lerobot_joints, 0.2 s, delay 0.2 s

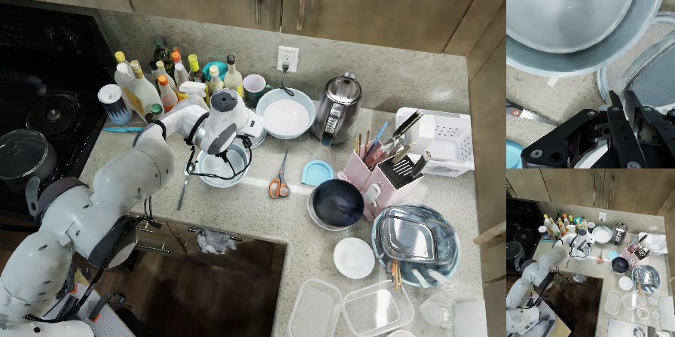R joints -7 47 13 -74 -5 138 30, 822 43 126, 28 10 -95, 40 89 21, 12. Camera 325 -451 1223, 34 31 -89, 66 -75 -1
{"j1.pos": -7.1, "j2.pos": 47.4, "j3.pos": 12.7, "j4.pos": -73.7, "j5.pos": -4.6, "j6.pos": 138.3, "j7.pos": 29.7, "grip.pos": 14}

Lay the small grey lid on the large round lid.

{"j1.pos": -4.6, "j2.pos": 55.6, "j3.pos": 11.2, "j4.pos": -66.5, "j5.pos": -5.6, "j6.pos": 142.4, "j7.pos": 29.1, "grip.pos": 0}
